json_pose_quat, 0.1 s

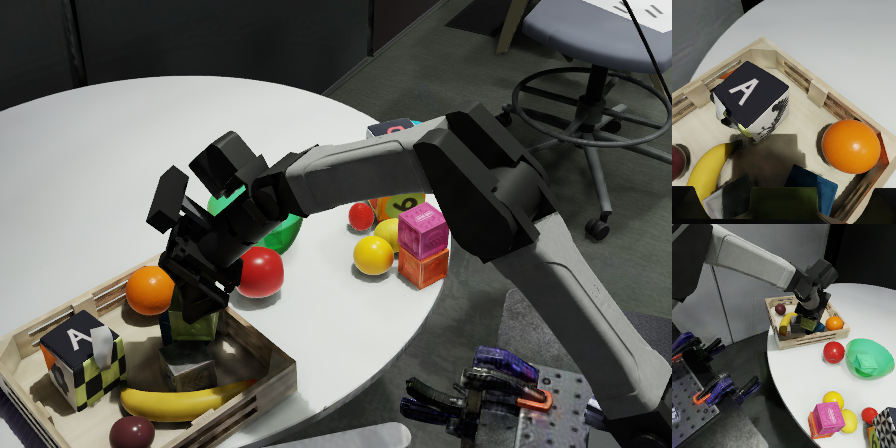R 570 -105 97, 68 21 -70, 29 -96 -1, 44. Camera 165 562 822, 24 -75 -62, -95 -30 0
{"arm": {"position": [0.570, -0.105, 0.097], "rotation": [0.061, -0.912, -0.135, -0.381], "gripper": 0.044}}

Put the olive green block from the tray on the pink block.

{"arm": {"position": [0.569, -0.105, 0.102], "rotation": [0.061, -0.913, -0.135, -0.380], "gripper": 0.030}}
